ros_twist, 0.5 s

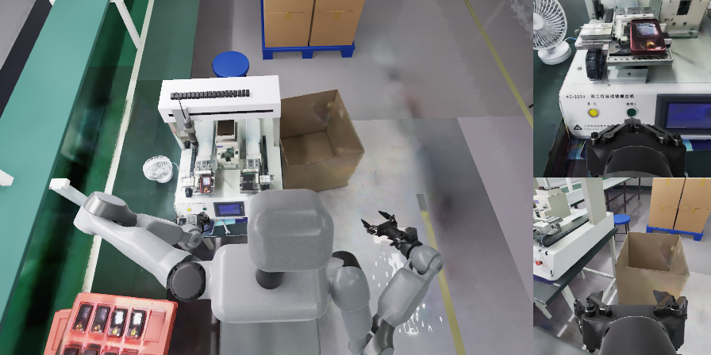R 294 -446 240, 74 33 -59, 39 -92 -2, 89. L 385 299 111, 67 0 -74, 0 -100 0, 0. Camera -135 4 1462, 46 -1 -89, -3 -100 -1

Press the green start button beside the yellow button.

right_twist: {linear: {x: 0.000, y: 0.000, z: 0.000}, angular: {x: 0.00, y: 0.00, z: 0.00}}
right_gripper: {position: 0.089}
left_twist: {linear: {x: 0.017, y: 0.002, z: -0.008}, angular: {x: 0.00, y: 0.00, z: 0.00}}
left_gripper: {position: 0.000}
